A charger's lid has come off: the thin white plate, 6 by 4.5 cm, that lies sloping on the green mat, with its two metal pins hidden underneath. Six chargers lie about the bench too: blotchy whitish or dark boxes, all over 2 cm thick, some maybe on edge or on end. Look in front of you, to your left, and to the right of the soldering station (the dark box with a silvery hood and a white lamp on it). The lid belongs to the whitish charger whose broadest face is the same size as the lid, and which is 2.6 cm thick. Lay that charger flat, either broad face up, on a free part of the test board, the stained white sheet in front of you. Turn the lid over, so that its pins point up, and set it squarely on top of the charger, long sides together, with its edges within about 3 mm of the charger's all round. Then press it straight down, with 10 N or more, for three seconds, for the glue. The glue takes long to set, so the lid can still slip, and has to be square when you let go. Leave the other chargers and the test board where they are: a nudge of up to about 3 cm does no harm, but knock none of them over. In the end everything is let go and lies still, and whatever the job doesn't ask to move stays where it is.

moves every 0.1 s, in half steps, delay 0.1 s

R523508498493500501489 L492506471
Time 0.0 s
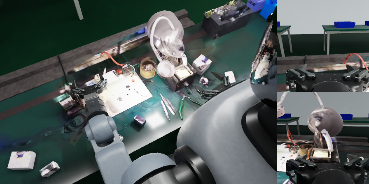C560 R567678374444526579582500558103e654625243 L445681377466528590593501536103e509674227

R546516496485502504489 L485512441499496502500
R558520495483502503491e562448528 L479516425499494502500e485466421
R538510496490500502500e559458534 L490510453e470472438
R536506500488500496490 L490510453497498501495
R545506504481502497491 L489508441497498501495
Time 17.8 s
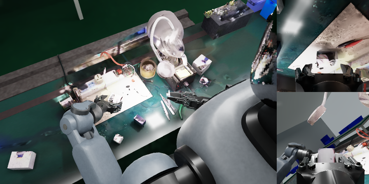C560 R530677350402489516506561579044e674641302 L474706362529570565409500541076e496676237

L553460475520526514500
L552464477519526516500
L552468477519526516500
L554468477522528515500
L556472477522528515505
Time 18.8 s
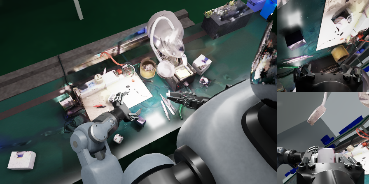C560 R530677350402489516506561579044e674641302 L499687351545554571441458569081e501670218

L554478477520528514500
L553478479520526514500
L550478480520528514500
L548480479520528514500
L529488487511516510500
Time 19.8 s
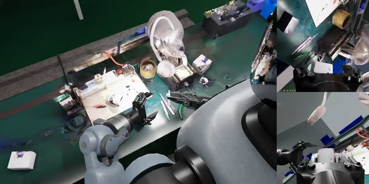C560 R530677350402489516506561579044e674641302 L519677343561545565482428567081e495664209

L517496493504510504500
L514494494506510505500
L513492495506508505500e472488493
L512494495506508505500e466484492
L512496493504510504500
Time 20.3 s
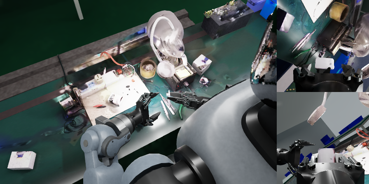C560 R530677350402489516506561579044e674641302 L523675342565544563491423563081e490661207

L512498495503506504500
L505498498
Le484492496
Le484492496
hold
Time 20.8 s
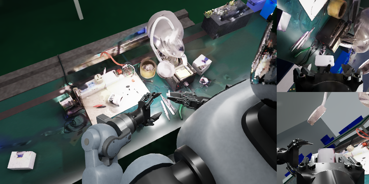C560 R530677350402489516506561579044e674641302 L525674341566544562495421561081e487660207

hold
hold
L514512512501502498500
L525518521
L520514519
L514510516e478498509
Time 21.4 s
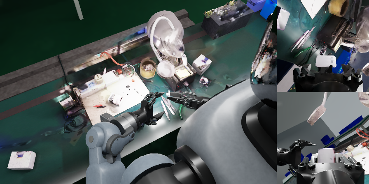C560 R530677350402489516506561579044e674641302 L528676343567543561495421561081e487661208

L513512515e471496510
L512514512
L509508509
L506506510
L508506511e482500509
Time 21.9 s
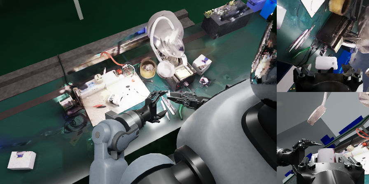C560 R530677350402489516506561579044e674641302 L531678346567543561495421561081e484662211

L508506511e479498510
L507510508
L506508510
L503504508501500498469
L498500504501500498469e489498504
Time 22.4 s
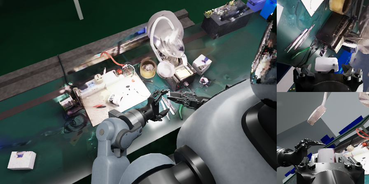C560 R530677350402489516506561579044e674641302 L533680348567543561495421561078e483662212

L497502501500500500477e488496501
L499500502500500500491
L499500502500500500491
L499500502500500500491
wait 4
R500500500500500500525
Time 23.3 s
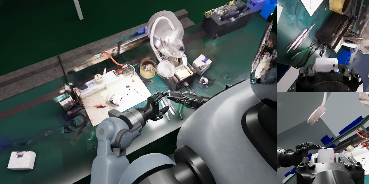C560 R530677350402489516506561579044e674641302 L533680348567543561495421561061e482662213

R500500500500500500525
R500500500500500500520
R500500500500500500506
hold
hold
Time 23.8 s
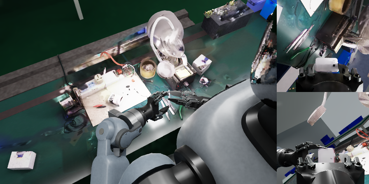C560 R530677350402489516506561579067e674640302 L533680348567542561494421561061e482662213

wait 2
R520502496 L496500500
R539506493 L489502499
R549510491 L487502500
R550510494 L486502502
R530508497499502493500 L493502501508500515490e480488495
R512508499498502486500 L499504502514500529490e483486489
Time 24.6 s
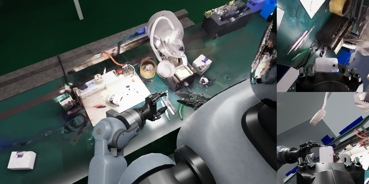C560 R539678349402490516506561579067e678634302 L531681349566543562496420560061e480661212

R499500497497500483500 L510500498515504532490
R499498497499500484500 L510500498516504530490
R497498496498500486500 L502502501518504531490
R498500495496500485500 L503502499516506530490e478482491
R499500497498500486500 L497504501515506532490e462478497
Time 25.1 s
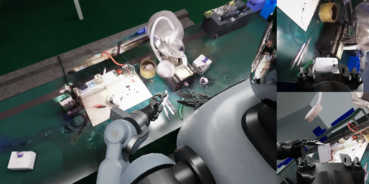C560 R540680349402505517516561577067e682626305 L530683349553552567522415548061e479659210

R499498497498500486500 L492506503517508533490
R499500497498500486500 L488506505516510530490
R499498497498500486500 L483512503515510532490
R499500497498500486500 L477512506515510532490e451474505
R499498497499500484500 L477512506514512531490e442468509
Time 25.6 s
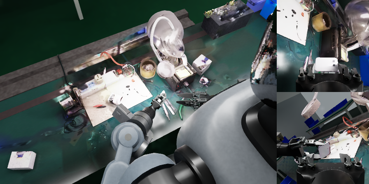C560 R540681349403519517525560576067e685619309 L525685351541556572550420533061e471654209

R499498497499500484500 L466514510515514532490
R497498496498498486500 L464516509514516529490
R497498496497500492500 L455522509514516531490
R499496497e501500494 L452522512514516531490e444458515
R499498497 L447522512513518529490e437452518
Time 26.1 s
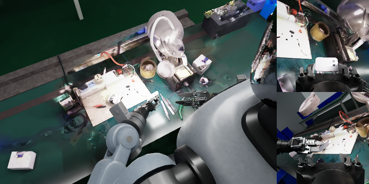C560 R540682349406530517532557576067e686615313 L516689353535556575574434515061e459647211

L442522514513518529490
L439524515512518530490
L439524515512520530490
L434520516513520529490e457460519
L429522516511520528490e461460521
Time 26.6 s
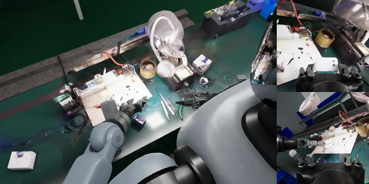C560 R540682348406530517532557575067e686615312 L502694357534556576589455493061e448637215

L429520516510520529490
L430518519510520529490
L433516518510520529490
L432514520508520529490
L459508511503512517490
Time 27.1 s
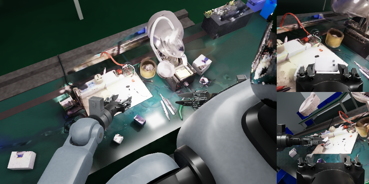C560 R540681349406530517532557575067e686615312 L486698361534558574594481471061e440630220

L462506513503510517490
L466506510504514520490
L461504512504512520490
L477514506502506510490
L491522505500502504490
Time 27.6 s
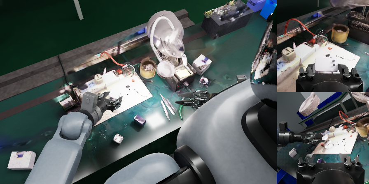C560 R540681349406530517532557575067e686615312 L476699364533561572592497461061e438628223

L497524501
L499516502501502503490
L497516501
L497516501
L498516504
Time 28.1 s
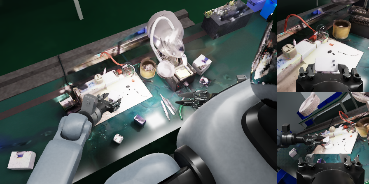C560 R540681349406530517532557575067e686615312 L475704364532561572591499460061e438630224

L499514502501502503490
L499508502
hold
hold
hold
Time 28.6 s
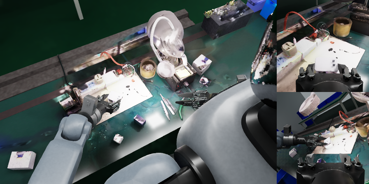C560 R540681349406530517532557575067e686615312 L475706364532562572591500459061e439631224

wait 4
L499504497498498499490
L499508497496498500490
L497510496495498502490
L497508496495498502490
L499504497
L501504498
L501504498
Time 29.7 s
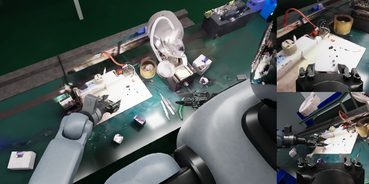C560 R540681349406530517532557575067e686615312 L474708364531564570592500460061e439632225

L499504497
L499504497
L499504497
L499504497
L499504497
hold
L501500498499500502505
L501498498
L501498498500500500508
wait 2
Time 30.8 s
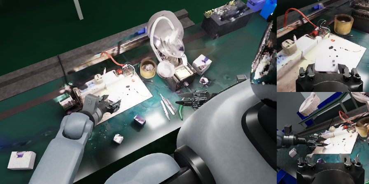C560 R540681349406530517532557575067e686615312 L474708364530565570592500460061e439632225

hold
hold
L503498499500500500509
hold
hold
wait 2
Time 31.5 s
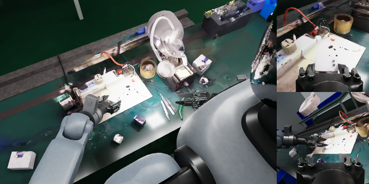C560 R540681349406530517532557575067e686615312 L475708363530565570592500460062e439632225

L499498502502500501514
hold
L500500500500500500496
L500500500500500500491
L499500502500500500492
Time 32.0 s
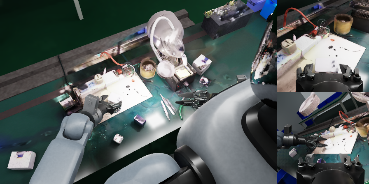C560 R540681349406530517532557575067e686615312 L475708363530565570592500460068e439632225

hold
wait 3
L500500500500500500506
L500500500500500500506
hold
hold
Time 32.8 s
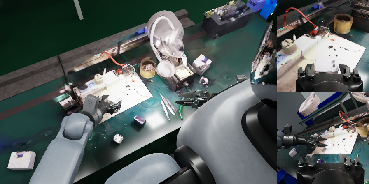C560 R540681349406530517532557575067e686615312 L475708363530565570592500460068e439631225

hold
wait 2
L500486500500500500505
L500474500500500500505
L500462504493502505460
L500462504485502508460
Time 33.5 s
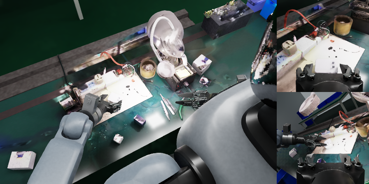C560 R540681349406530517532557575067e686615312 L474706363530566569592500460068e437630226

L503468508477504511460
L504486504471506514460e448446582
L505490507470506516467e416364624
L489496499465506521481e418314651
L479500496459504524500e440290676
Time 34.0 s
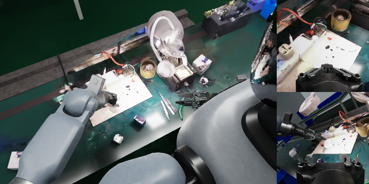C560 R540681349406530517532557575067e686615312 L478701364527581552590498457001e429619242

L464502491452504530500e468262703
L450500489449502535500e503246720
L429496490448502541500e544242723
L415490491449500544500e586258714
L419484502457500541500e621300687
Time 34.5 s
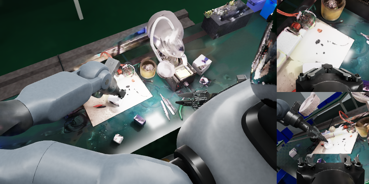C560 R540681349406530517532557575067e686615312 L484704362522594526587493452000e425587277

L448490514479500525500
L480512504490500511500
L491518496490500506500e540482545
L499518497491500505500e551476554
L494514504492500507500
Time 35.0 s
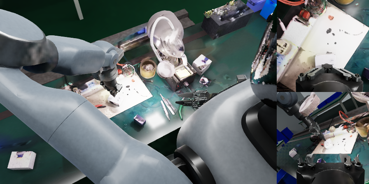C560 R540681349406530517532557575067e686615312 L475704362502600503588499452000e444561306

L492508503496500504500
L500504500e521488517
Le517486511
hold
hold
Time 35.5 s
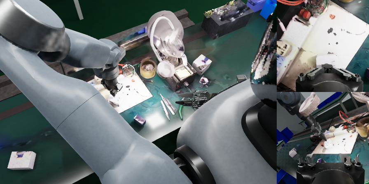C560 R540681349406530517532557575067e686615312 L474705363500600500588501452000e451558312

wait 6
L500506500
L500510500
L498514499e532488525
L497514501e541482529
L494508504
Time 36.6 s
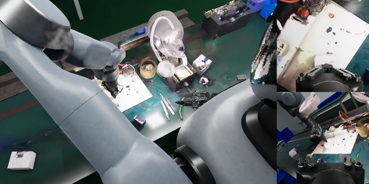C560 R540681349406530517532557575067e686615312 L475707362501600500588500452000e453558314

L500500500
hold
hold
hold
L500504496
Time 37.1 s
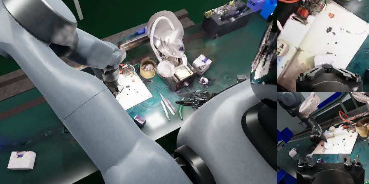C560 R540681349406530517532557575067e686615312 L475707362500600500588500452000e456556316

L500508491
L502510487
L502514483e516496512
L502514483e520496514
L502514483
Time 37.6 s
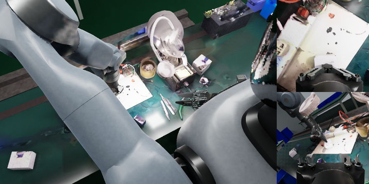C560 R540681349406530517532557575067e686615312 L475708362500600502588501452000e457555316

L502514483
L502514483
L502514483
L502514483
L502512483
L502512483
L502514483
L502514483
L502512483
L502512483
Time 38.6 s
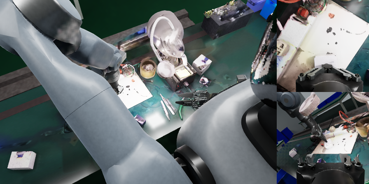C560 R540681349406530517532557575067e686615312 L475708362500600502588501452000e458554317

L502514483
L502514483
L502512483
L502512483
L502514483
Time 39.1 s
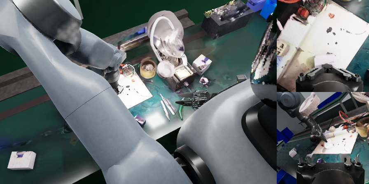C560 R540681349406530517532557575067e686615312 L475708362500600502588501452000e458554317

L502514483
L502512483
L502512483
L502514483
L502514483
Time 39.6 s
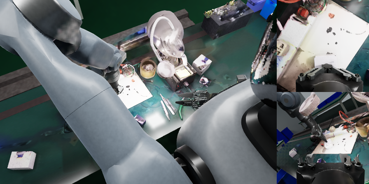C560 R540681349406530517532557575067e686615312 L475708362500600502588501452000e458554317

L502512483
L502512483
L502514483
L502514483
L502512483
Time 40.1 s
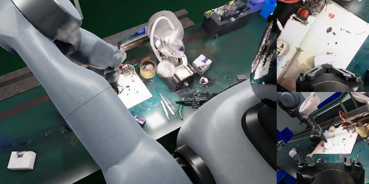C560 R540681349406530517532557575067e686615312 L475708362500600502588501452000e458554317

L502512483
L502514483
L502514483
L502512483
L502512483
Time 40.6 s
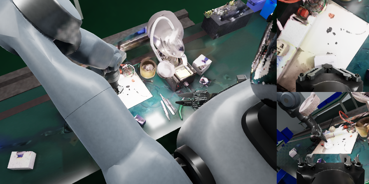C560 R540681349406530517532557575067e686615312 L475708362500600502588501452000e458554317

L502514483
L502514483
L502512483
L502512483
L502514483
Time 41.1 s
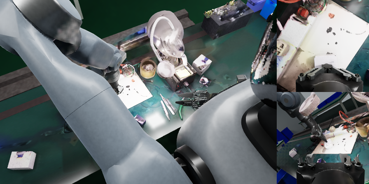C560 R540681349406530517532557575067e686615312 L475708362500600502588502452000e458554317

L502514483
L502512483
L502512483
L502514483
L501498494
L498482504
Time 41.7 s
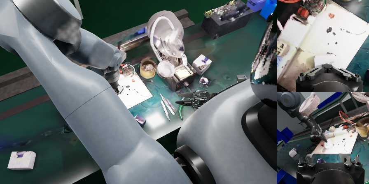C560 R540681349406530517532557575067e686615312 L475708362500600502588501452000e458554316

L488458496496500498525
L478438496500500500525
L471432490500500500540
L474434485500500500526e517442466
L482460491500500500516e518460482
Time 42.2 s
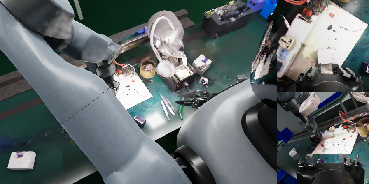C560 R540681349406530517532557575067e686615312 L472698360501600500588499452028e458547311

L495486497499500502505
hold
hold
hold
hold
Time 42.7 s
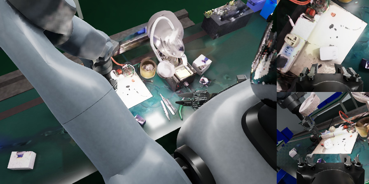C560 R540681349406530517532557575067e686615312 L470692359500600500588500452044e461542309

hold
hold
hold
hold
hold
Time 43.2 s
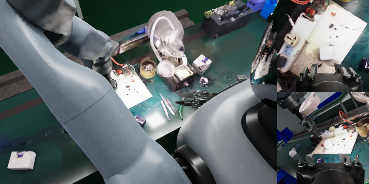C560 R540681349406530517532557575067e686615312 L470693359500600500588500452044e461542309

hold
hold
hold
hold
hold
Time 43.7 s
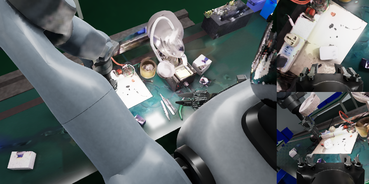C560 R540681349406530517532557575067e686615312 L470693359500600500588500452044e461542309

done
